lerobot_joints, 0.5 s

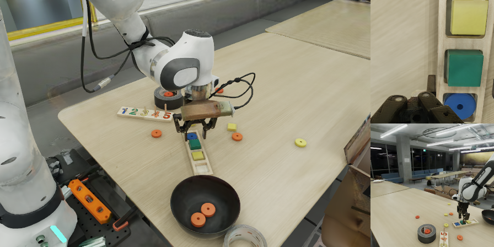R joints -11 7 4 -143 -1 151 -65, 473 -55 44, 1 0 -100, -85 53 -1, 55. Camera 3 -516 602, 54 58 -61, 74 -68 0
{"j1.pos": -11.0, "j2.pos": 6.8, "j3.pos": 4.1, "j4.pos": -142.7, "j5.pos": -0.6, "j6.pos": 151.0, "j7.pos": -64.8, "grip.pos": 65}

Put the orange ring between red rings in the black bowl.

{"j1.pos": -2.4, "j2.pos": -2.9, "j3.pos": 10.6, "j4.pos": -151.1, "j5.pos": 1.2, "j6.pos": 148.9, "j7.pos": -48.1, "grip.pos": 65}
